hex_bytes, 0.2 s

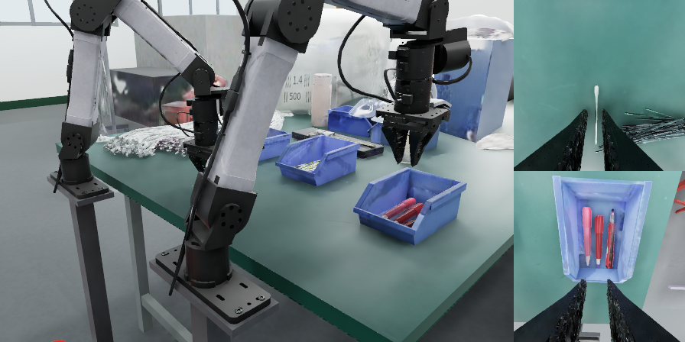R 271 219 699, 7 99 7, 69 0 -73, 28. L -114 344 930, 3 100 4, 79 0 -61, 21. Camera 357, 0 33 94, 100 0 0

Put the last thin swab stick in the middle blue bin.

800800800800800800B227FD8098007EF80C803D3B
